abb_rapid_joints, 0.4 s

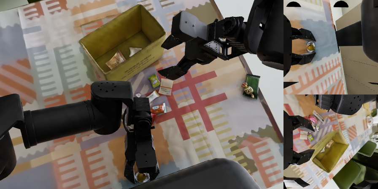R joints -29 -64 24 -137 -57 71 21, 406 -154 158, 29 48 -83, 89 -45 5, 75. L joints -70 17 -110 -96 7 -23 -83, 110 15 19, -60 15 -79, 24 97 0, 46. Camera 151 2 793, 27 -9 -96, -33 -94 0
T_ROB_R: MoveAbsJ [-28.5,-64.1,24.0,-136.9,-56.6,71.4,21.5], vmax, fine, tool0;
T_ROB_R: g_MoveTo 74.8;
T_ROB_L: MoveAbsJ [-70.2,16.7,-110.3,-96.5,7.0,-22.7,-82.6], vmax, fine, tool0;
T_ROB_L: g_MoveTo 45.9;

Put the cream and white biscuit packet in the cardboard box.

T_ROB_R: MoveAbsJ [-13.9,-65.3,22.7,-137.3,-56.7,66.4,11.9], vmax, fine, tool0;
T_ROB_R: g_MoveTo 75.9;
T_ROB_L: g_MoveTo 43.1;
